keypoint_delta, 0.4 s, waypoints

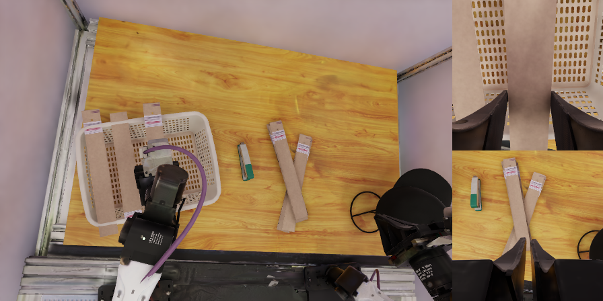R 412 464 -67, -6 60 80, 100 -1 9, 4. L -39 682 8, -9 84 53, 99 1 15, 43. Camera 827, 19 97 14, 98 -19 0

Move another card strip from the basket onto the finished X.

R500500500496500500505500500 L634476407455501490539502502
